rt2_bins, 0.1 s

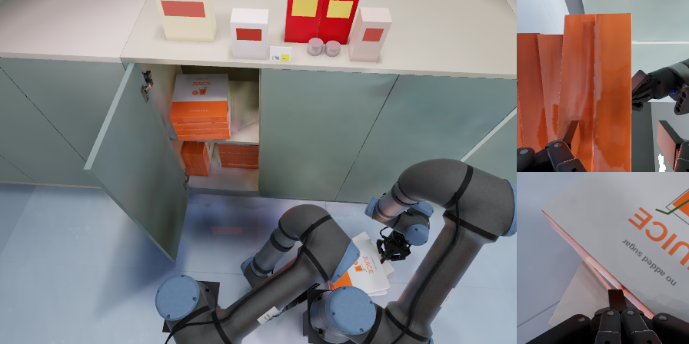R 257 -504 165, -44 25 -86, 49 87 0, 0. L 176 -266 165, 52 -85 -5, 3 -4 100, 70. Camera -111 7 1454, 51 3 -86, 7 -100 0

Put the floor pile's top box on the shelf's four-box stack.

0 127 132 128 128 128 128 255 128 128 128 128 128 128 50
